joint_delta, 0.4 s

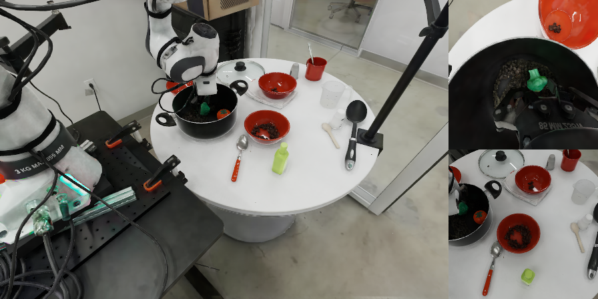R joints -13 52 20 -127 8 182 71, 502 128 42, 7 28 -96, 98 17 13, 56. Camera 54 -466 614, 45 48 -75, 70 -72 -4

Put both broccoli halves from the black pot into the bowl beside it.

R487443509466507475509460
